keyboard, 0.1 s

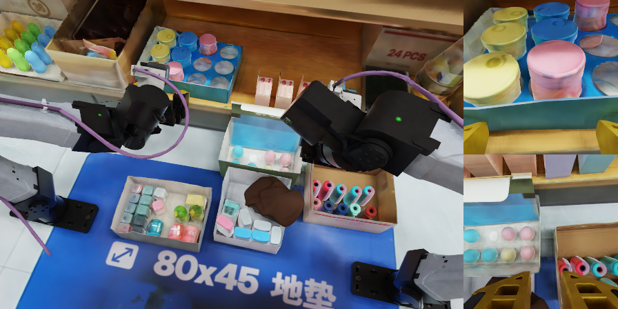R 171 492 287, 7 84 54, 98 6 -21, 17. L -157 547 466, 17 35 92, 98 6 -20, 75. Camera 703, 0 88 47, 100 0 0

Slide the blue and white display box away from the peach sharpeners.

R> d22 s7 l1 x1 L> d1 w2
